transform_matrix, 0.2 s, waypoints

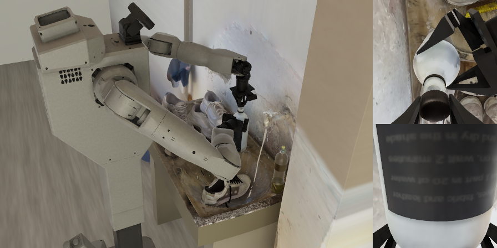R 655 88 188, 80 58 -18, -59 81 0, 85. L 658 88 275, 5 0 -100, -100 -1 -5, 31. Base. Head 0 52. Camera -288 -1409 1352, 33 76 -56, 92 -40 0
right matrix: -0.143 -0.588 0.796 0.655 -0.104 0.809 0.578 0.088 -0.984 0.000 -0.176 0.188; gripper: 0.085
left matrix: 0.011 -0.999 0.050 0.658 -1.000 -0.011 0.003 0.088 -0.003 -0.050 -0.999 0.275; gripper: 0.031
base: 0.000 0.000 0.000
head: 0.000 0.901

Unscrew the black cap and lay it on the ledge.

right matrix: -0.143 -0.588 0.796 0.655 -0.104 0.809 0.579 0.089 -0.984 0.000 -0.177 0.188; gripper: 0.073
left matrix: 0.009 -0.999 0.045 0.657 -1.000 -0.009 0.001 0.087 -0.001 -0.045 -0.999 0.280; gripper: 0.000
